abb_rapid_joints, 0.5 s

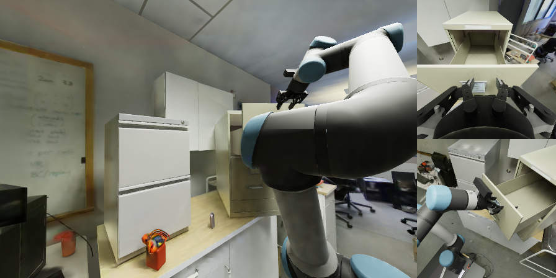R joints -263 -120 80 -92 -50 -35, 327 -249 720, 70 -43 -57, -52 -85 -1, 55. Camera -33 511 543, 81 -59 3, -59 -81 -2
MoveAbsJ [-262.8,-119.9,79.9,-91.6,-50.1,-35.3], vmax, fine, tool0;
g_MoveTo 55.0;

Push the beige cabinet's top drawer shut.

MoveAbsJ [-255.3,-115.8,80.1,-100.3,-55.2,-28.5], vmax, fine, tool0;
g_MoveTo 55.2;
